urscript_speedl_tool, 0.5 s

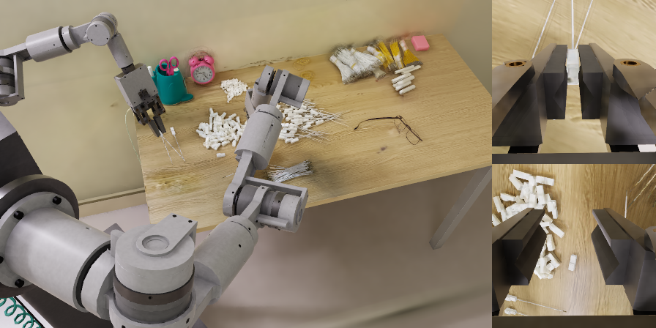R 25 1056 894, -6 93 36, 33 36 -87, 33. L -265 1124 955, 31 89 -32, -75 2 -66, 7. Camera 1188, 0 81 59, 100 0 0

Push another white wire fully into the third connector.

speedl(in_tool([0.000, 0.000, 0.000, 0.00, 0.00, 0.00]), a=5) # right
rq_move(138) # right
speedl(in_tool([-0.092, 0.032, -0.001, -0.29, 0.05, 0.52]), a=5) # left
rq_move(255) # left
